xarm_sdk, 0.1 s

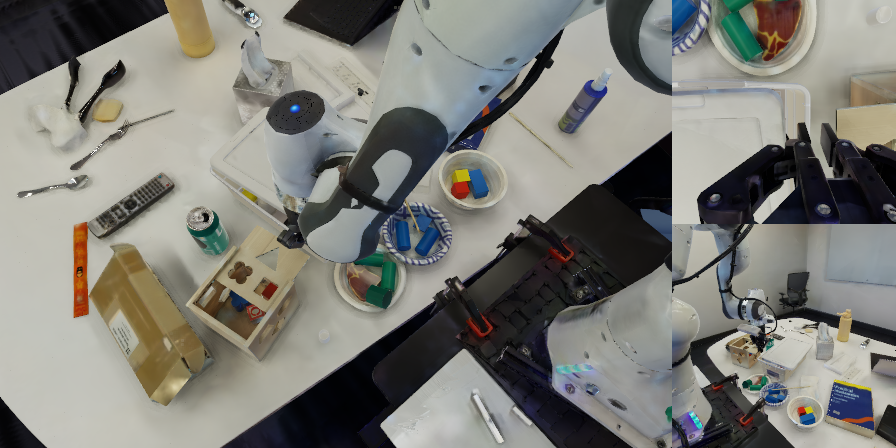R 450 217 154, 0 0 -100, -22 98 0, 16. Camera 151 400 896, 35 -28 -89, -63 -78 0
arm.set_servo_cartesian([449.6, 217.3, 154.3, 180.0, -0.3, -167.5])
arm.set_gripper_position(156)

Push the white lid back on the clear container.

arm.set_servo_cartesian([449.4, 217.0, 137.2, 179.9, -0.3, -167.5])
arm.set_gripper_position(157)
